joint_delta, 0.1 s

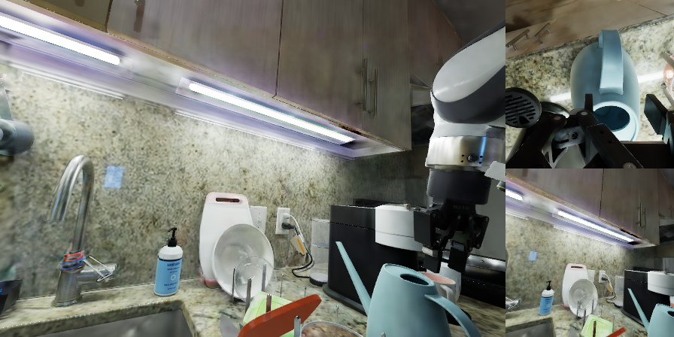R joints 94 61 -95 -140 69 120 -12, 486 -13 206, 15 -9 -98, 55 84 0, 54. Camera 492 490 292, 67 -73 14, -74 -66 9

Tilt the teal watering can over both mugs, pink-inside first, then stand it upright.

R478503545499537524484501
